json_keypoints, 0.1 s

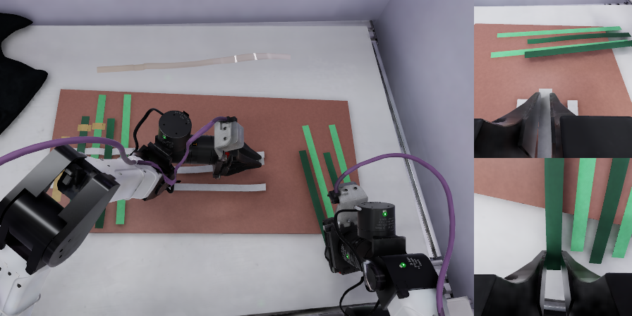R 159 -288 41, 44 9 -89, 19 -98 -1, 15. L 342 -138 75, -2 -100 -8, -100 1 2, 14. Camera 18 -1 847, 39 -12 -91, -4 -99 11
{"right": {"points": [106.1, -299.2, 147.8, 155.4, -270.9, 40.7, 162.2, -305.2, 40.4]}, "left": {"points": [344.4, -18.6, 85.1, 325.5, -137.9, 75.6, 359.3, -138.4, 75.0]}}

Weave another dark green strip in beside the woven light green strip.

{"right": {"points": [107.1, -300.3, 153.7, 158.0, -274.7, 47.1, 163.7, -302.6, 47.0]}, "left": {"points": [344.3, -18.6, 88.6, 329.3, -138.0, 78.7, 355.7, -138.4, 78.4]}}
